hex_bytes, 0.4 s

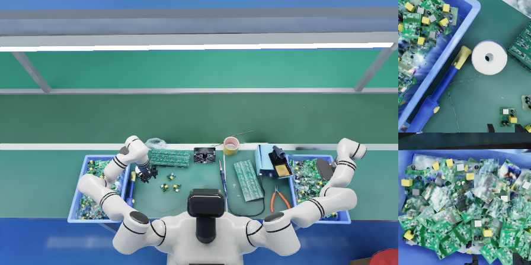R 625 1152 451, 16 99 4, -16 -1 99, 55. L -253 1136 446, 0 100 0, 82 0 57, 33. Camera 1279, -1 85 53, 100 1 0

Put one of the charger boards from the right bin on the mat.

8C47FB8997F28087FF4CB800800800800800800727
